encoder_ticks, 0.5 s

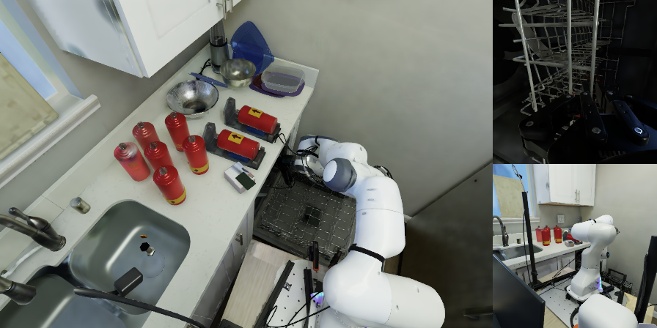R joints 15 79 22 -72 89 140 -60, 506 -573 -240, 91 -6 -41, 41 0 91, 15. Camera 249 197 878, 25 -50 -83, -89 -45 0
2217,2941,2293,1225,3055,3639,1364,15

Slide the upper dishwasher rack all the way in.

2171,2889,2288,1140,3054,3621,1341,62
